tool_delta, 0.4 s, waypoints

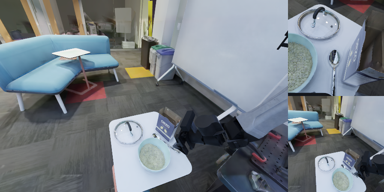R 213 478 312, -60 64 49, 54 -13 83, 72. Camera 567, 5 58 81, 100 -9 0

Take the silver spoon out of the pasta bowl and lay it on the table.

R493502488500496499501
